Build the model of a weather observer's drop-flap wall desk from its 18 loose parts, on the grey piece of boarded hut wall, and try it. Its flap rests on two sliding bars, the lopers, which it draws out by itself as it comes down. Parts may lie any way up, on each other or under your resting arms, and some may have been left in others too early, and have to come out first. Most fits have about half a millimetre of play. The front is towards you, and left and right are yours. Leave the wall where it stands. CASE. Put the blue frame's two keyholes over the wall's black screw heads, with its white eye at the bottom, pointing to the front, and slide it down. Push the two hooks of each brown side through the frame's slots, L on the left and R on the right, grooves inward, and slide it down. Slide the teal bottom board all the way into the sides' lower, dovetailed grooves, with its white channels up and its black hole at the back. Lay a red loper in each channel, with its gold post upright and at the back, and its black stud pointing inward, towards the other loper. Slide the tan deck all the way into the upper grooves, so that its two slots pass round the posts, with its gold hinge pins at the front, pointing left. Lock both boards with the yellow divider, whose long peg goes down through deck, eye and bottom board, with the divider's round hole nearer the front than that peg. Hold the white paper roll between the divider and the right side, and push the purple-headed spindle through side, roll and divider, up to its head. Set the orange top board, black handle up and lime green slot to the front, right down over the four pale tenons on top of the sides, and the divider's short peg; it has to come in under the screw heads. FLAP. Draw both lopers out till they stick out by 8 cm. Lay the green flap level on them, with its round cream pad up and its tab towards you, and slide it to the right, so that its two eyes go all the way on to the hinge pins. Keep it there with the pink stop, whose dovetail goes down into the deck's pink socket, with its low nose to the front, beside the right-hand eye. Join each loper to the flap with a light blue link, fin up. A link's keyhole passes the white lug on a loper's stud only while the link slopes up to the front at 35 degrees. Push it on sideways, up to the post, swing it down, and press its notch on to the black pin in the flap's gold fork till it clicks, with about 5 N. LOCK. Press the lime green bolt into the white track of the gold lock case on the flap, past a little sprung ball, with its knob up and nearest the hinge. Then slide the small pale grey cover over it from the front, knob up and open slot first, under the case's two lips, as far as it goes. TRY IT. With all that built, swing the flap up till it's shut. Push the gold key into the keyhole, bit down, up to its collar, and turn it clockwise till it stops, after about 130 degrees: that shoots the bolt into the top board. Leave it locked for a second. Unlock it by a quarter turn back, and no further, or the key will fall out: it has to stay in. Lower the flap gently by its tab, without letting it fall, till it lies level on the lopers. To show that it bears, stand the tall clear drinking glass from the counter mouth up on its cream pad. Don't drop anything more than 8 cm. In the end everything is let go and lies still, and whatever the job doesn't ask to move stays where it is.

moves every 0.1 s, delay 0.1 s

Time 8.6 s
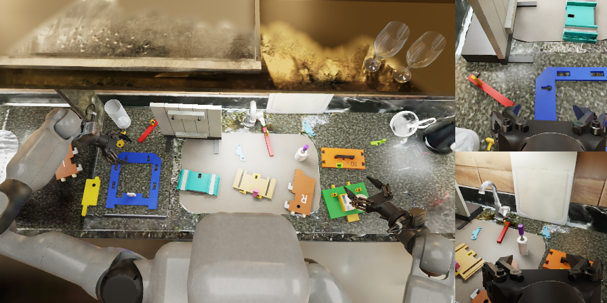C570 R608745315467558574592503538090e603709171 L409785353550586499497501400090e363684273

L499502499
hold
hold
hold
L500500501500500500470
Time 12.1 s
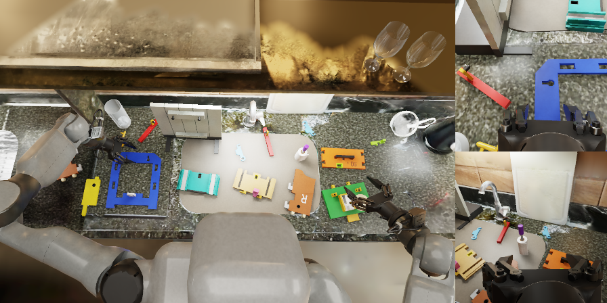C570 R608745315467558574592503538090e603709171 L411796353550586499497500400060e365686279

L500505499
L501506500
L501506499
L500506499
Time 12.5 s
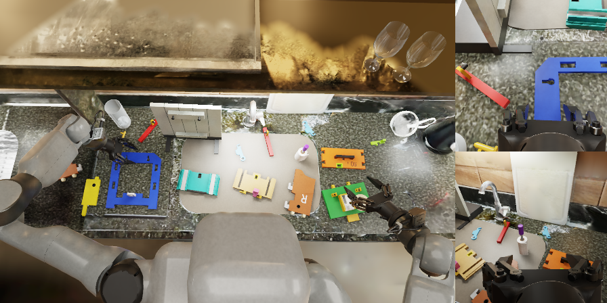C570 R608745315467558574592503538090e603709171 L411798353550586499497500400060e365686279

L500505500
L500504500
L500504499
L500504499
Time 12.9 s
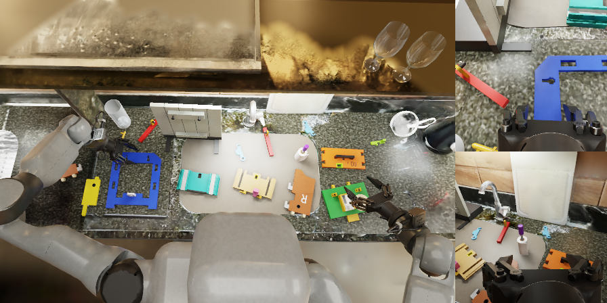C570 R608745315467558574592503538090e603709171 L411800353550586499497500400060e366687280

L500504499
L500504500
L500504500
L500500500
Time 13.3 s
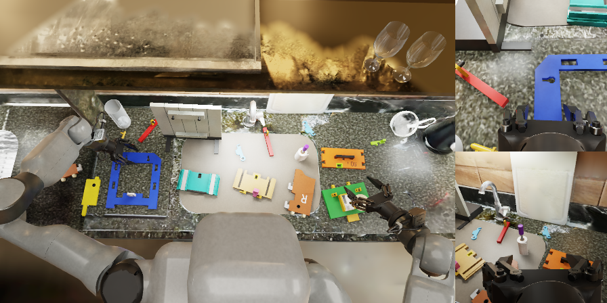C570 R608745315467558574592503538090e603709171 L411801353551586499497501400060e366687281

L500500500
hold
L500500500
hold
L500500499500500500472
L500500499500500500472
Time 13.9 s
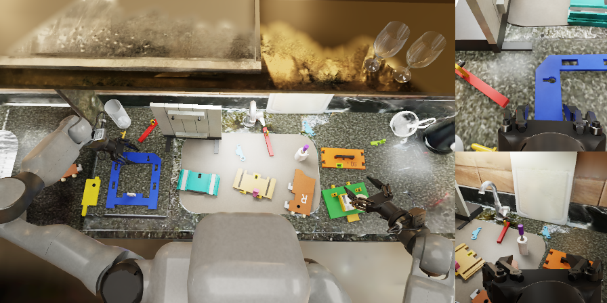C570 R608745315467558574592503538090e603709171 L411801353550586499497501400055e366687281

L499500499500500500482
L499500499500500500489
L499500499500500500489
L500500499500500500489
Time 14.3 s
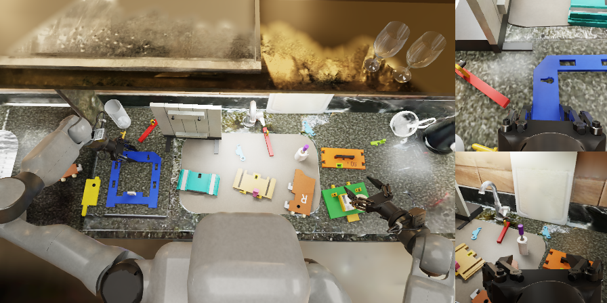C570 R608745315467558574592503538090e603709171 L411801353551586499497501400044e366687281

L500498499
L500495500
L500488501
L500482502
L501466503
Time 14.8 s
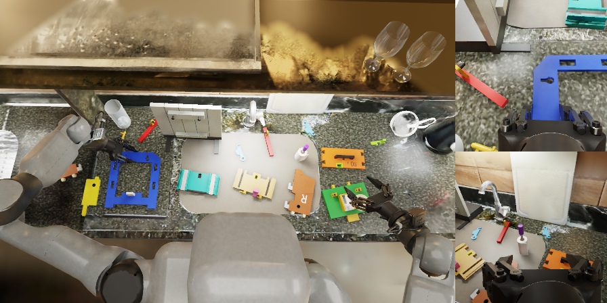C570 R608745315467558574592503538090e603709171 L411798352550586498497500400044e365686279

L502452503
L503466506
L503488505
hold
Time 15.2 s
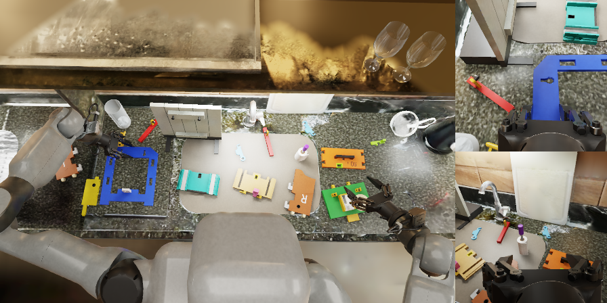C570 R608745315467558574592503538090e603709171 L411786353550586499497500400044e363683273

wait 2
L504485499508501499490
L508470497516502498490
L515462497519502497490
L520462498520502497490
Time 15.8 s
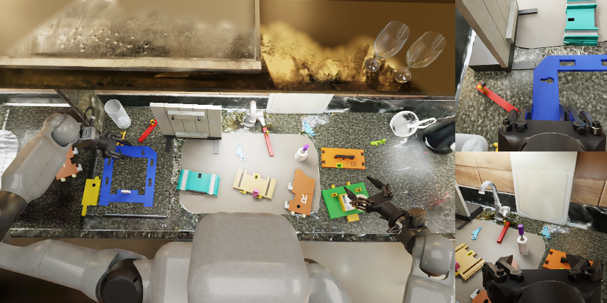C570 R608745315467558574592503538090e603709171 L412779352551585511496515401044e360686263

L521463498520502497490
L521464499519501497490
L522466501519501498490
L522468502520500499490
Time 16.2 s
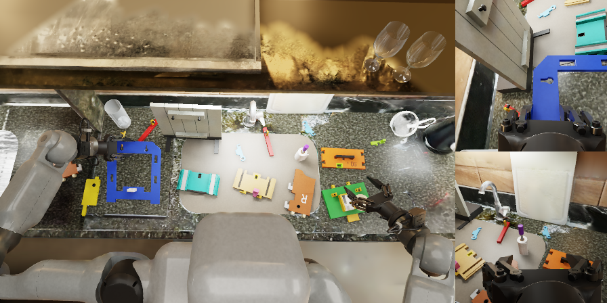C570 R608745315467558574592503538090e603709171 L418765352553578533496542409044e357695243

L522470502520500499490
L522471502519500499490
L522473502519499499490
L522474503519499499490
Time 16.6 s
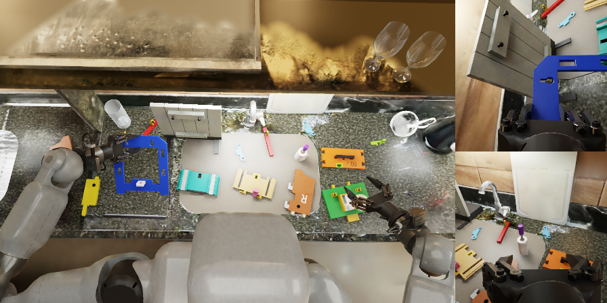C570 R608745315467558574592503538090e603709171 L426754354553565555497566425044e358703230

L521477503519499500490
L520481503519499500490
L520485501518499500490
L519487501517499501490
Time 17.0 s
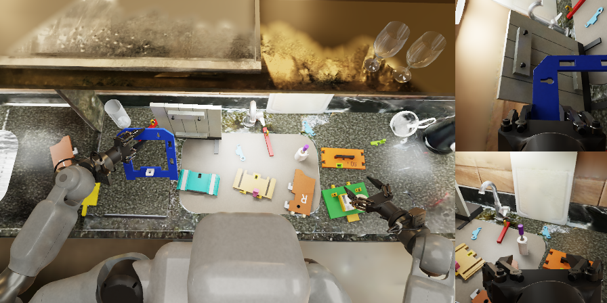C570 R608745315467558574592503538090e603709171 L433744357550546573499585447044e360709221

L518488502517499501490
L516490503518500501490
L514493502517500501490
L513495503517499502490
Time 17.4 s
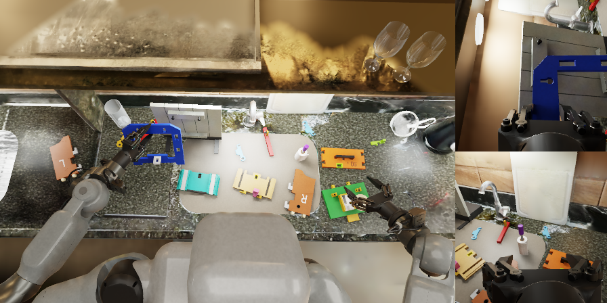C570 R608745315467558574592503538090e603709171 L439738359548525584497596473044e361709219

L513496503517500502490
L512497502517501502490
L505502502509500502490
L501504501
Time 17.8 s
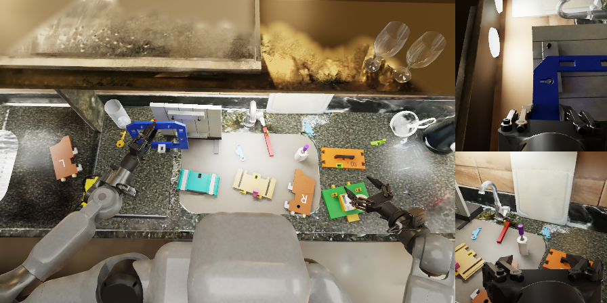C570 R608745315467558574592503538090e603709171 L443735361547506588494600497044e359706224

hold
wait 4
R498499502e502499501
R493495508501498500500e508495505
R485489516502494501500e516489510
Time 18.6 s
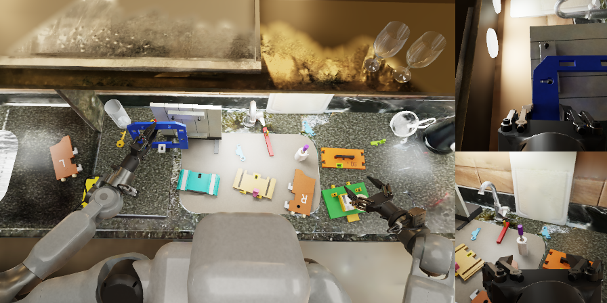C570 R607744315467558575592503538090e604708172 L443736361547505588494600497044e359706225

R476484524503491501500e524484517
R468482531504490502500e530480524
R457480535505488504500e534477531
R447479538504486506500e538475539
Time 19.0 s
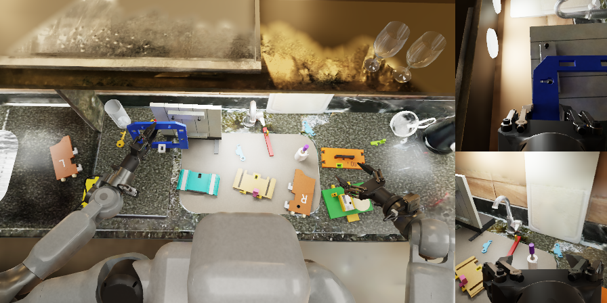C570 R596737326456552573587504549090e613702179 L443736361547505588494600497044e359706225

R437479540504486509500e540475549
R426479540503485512500e539477557
R417482536501485515500e537481565
R411483534500486518500e533487573
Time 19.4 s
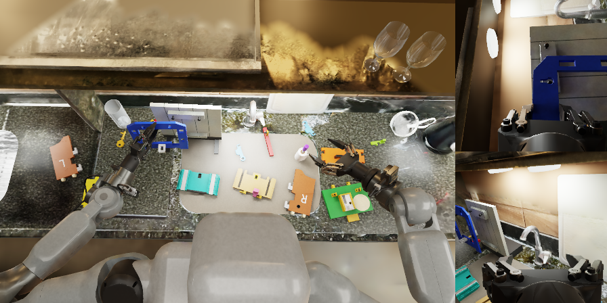C570 R570726342436538567575514565090e627693199 L443736361547505588494600497044e359706225

R407486529497487521500e527495578
R405489524493489523500e520503582
R405491519490491525500e513511584
R407495514487492526500e504520583
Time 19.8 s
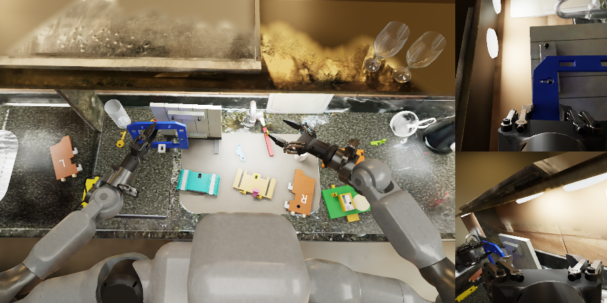C570 R535718354419517555557539572090e636692229 L443736361547505588494600497044e359706225

R410500510483493526500e496528581
R414504507480495526500e488536576
R418508502477496525500e481542568
R423513497475497522500e476545560
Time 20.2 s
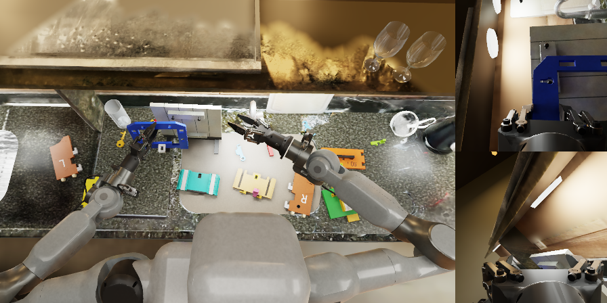C570 R502717359413498549532573560090e634703258 L443736361547505588494600497044e359706225

R429514494475497520500e471547551
R433516489475497518500e468546542
R440517487475497516500e467544534
R446515483477496513500e468540526
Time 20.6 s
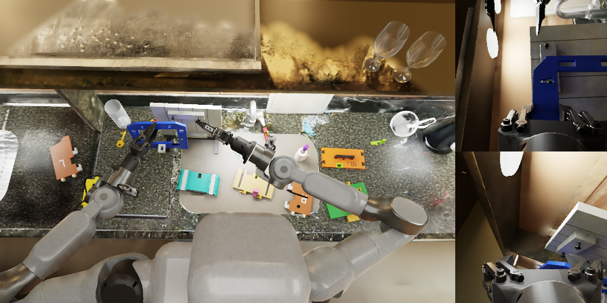C570 R475724358414493550509596528090e624720277 L443736361547505588494600497044e359706225

R454513484480497511500e471535519
R463510485484497509500e475528514
R472508487488498506500e481521509
R484504494493499503500e488513505
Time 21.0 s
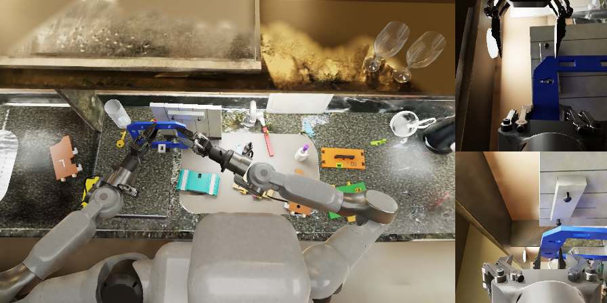C570 R459729352413494549494600502090e614732285 L443736361547505588494600497044e359706225

R492501496497499501500e495506502
R498499499
hold
hold
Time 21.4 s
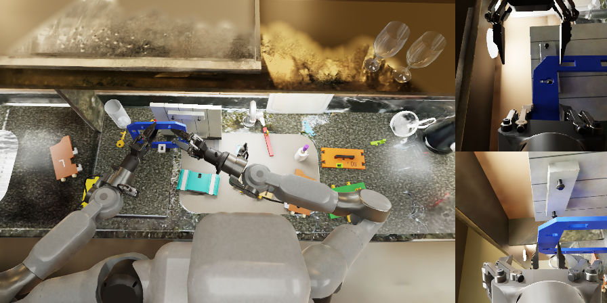C570 R456730351413495548493600497090e611735286 L443736361547505588494600497044e359706225

hold
R500500500500500500467
R500500500500500500467
R500500500500500500477
R500500500500500500494
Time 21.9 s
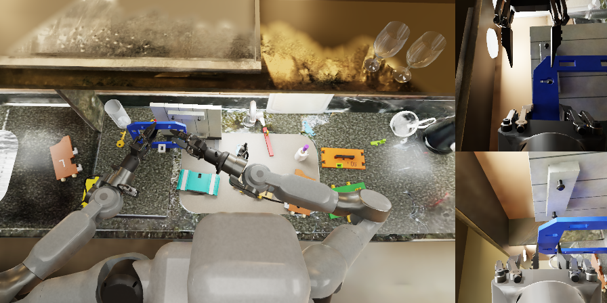C570 R456730351413495548493600497061e611735286 L443736361547505588494600497044e359706225

hold
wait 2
R500504504
R500509508
R500510509
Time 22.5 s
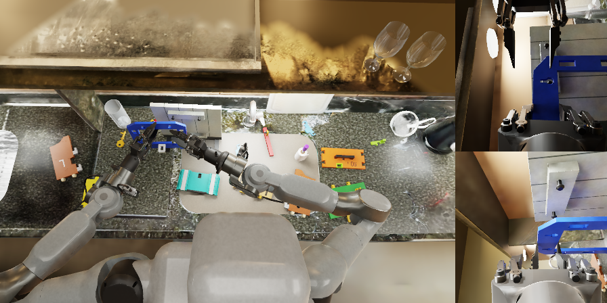C570 R456731352412495548493600497058e611735286 L443736361547505588494600497044e359706225

R500511509500499500500
R500511509e495510496
R501512510e495511495
R497506508
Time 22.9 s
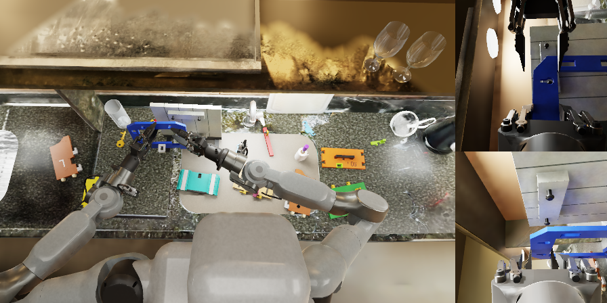C570 R456735355412495547493600497058e609737285 L443736361547505588494600497044e359706225

R493502506
R492500506
R493500506
R493500505
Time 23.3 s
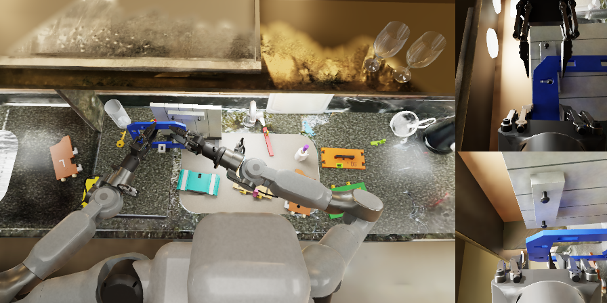C570 R454736357412495547493600497058e607740286 L443736361547505588494600497044e359706225

R496500503e493508499
R496500503e494509498
R496501504
R495501503
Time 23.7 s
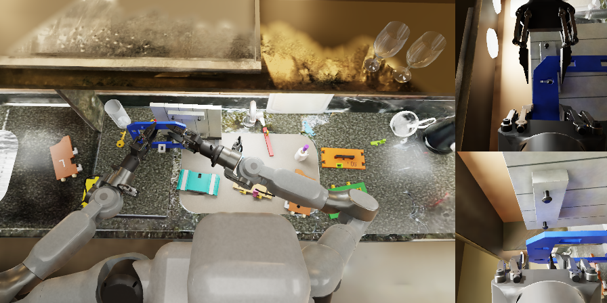C570 R452735358412495547493600497058e604742287 L443736361547505588494600497044e359706225

R496501503
R496500503
R496500504
R496500504
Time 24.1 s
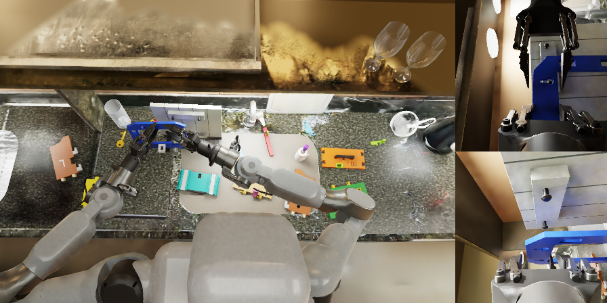C570 R450735359412495547493600497058e602743288 L443736361547505588494600497044e359706225

R496501504e494507500
R496501504e494507499
R496500503
R496500503
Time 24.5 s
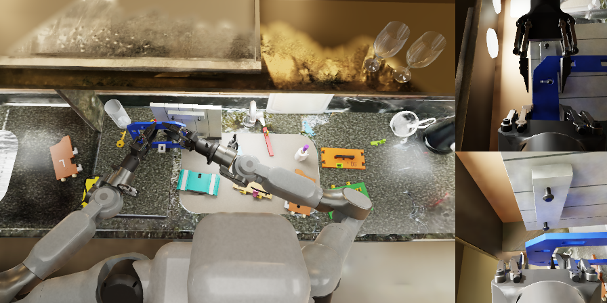C570 R448735360412495547493600497058e600745288 L443736361547505588494600497044e359706225

R496500503
R497500503
R498500503
R500501502
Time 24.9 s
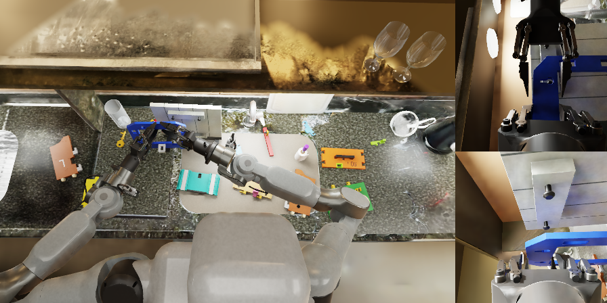C570 R447735360412495547493600497058e599745289 L443736361547505588494600497044e359706225

R500501502500500500473
R500501502500500500473
R500501501501500500482
R501500501501500500488
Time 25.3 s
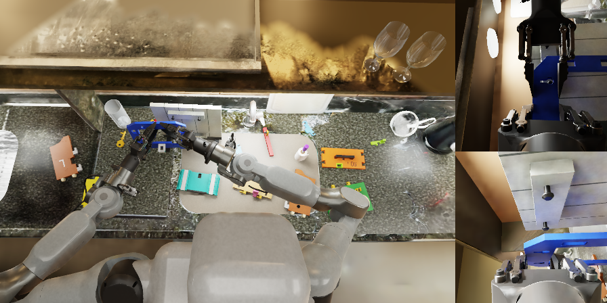C570 R447735361412495547493600497044e599745289 L443736361547505588493600498044e359706225

R501500501500500500488
R500500501500500500488
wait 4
L500501500500500500516
L500501500500500500516
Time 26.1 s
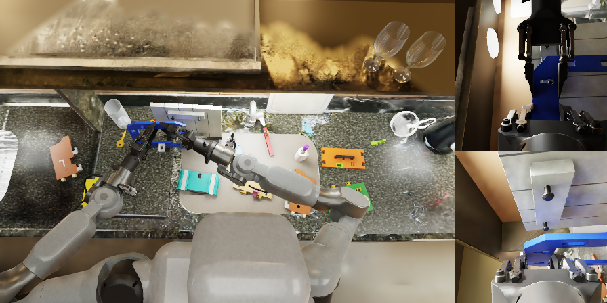C570 R447735361412495547493600497044e599745289 L443736361547505588493600498045e359706225

L500500500500500500512
L500500500
hold
hold
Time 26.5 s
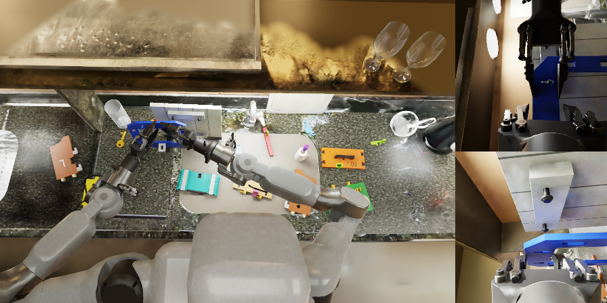C570 R447736361412495547493600497044e599745289 L443736361547505588493600498059e359706224

hold
L496500492
L492499485
L491498484
L495498491
L496499493
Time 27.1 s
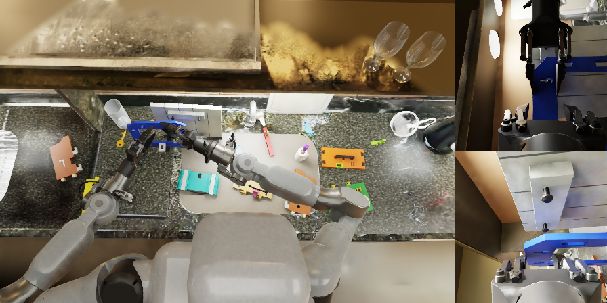C570 R447736361412495547493600497044e599745289 L441736356547505588494600498059e362710215

L496499492
L496499492
L497499494
L497500495
